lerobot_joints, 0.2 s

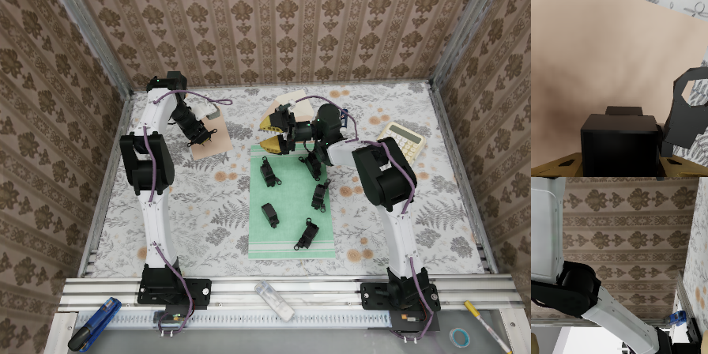R joints 25 132 81 64 -74 103, 400 59 180, -16 99 6, -4 5 -100, 78. L joints 2 137 126 -75 16 56, 487 278 61, 7 -26 -96, -82 -57 9, 30. Camera -146 -2 943, 47 6 -88, 3 -100 -5
{"right_j1.pos": 24.8, "right_j2.pos": 131.9, "right_j3.pos": 80.9, "right_j4.pos": 63.7, "right_j5.pos": -73.8, "right_j6.pos": 103.5, "right_grip.pos": 82, "left_j1.pos": 2.1, "left_j2.pos": 137.3, "left_j3.pos": 125.7, "left_j4.pos": -74.8, "left_j5.pos": 15.9, "left_j6.pos": 55.5, "left_grip.pos": 32}

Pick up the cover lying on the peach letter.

{"right_j1.pos": 24.8, "right_j2.pos": 131.9, "right_j3.pos": 80.9, "right_j4.pos": 63.7, "right_j5.pos": -73.8, "right_j6.pos": 103.5, "right_grip.pos": 83, "left_j1.pos": 5.1, "left_j2.pos": 129.4, "left_j3.pos": 126.3, "left_j4.pos": -77.5, "left_j5.pos": 30.6, "left_j6.pos": 61.8, "left_grip.pos": 0}
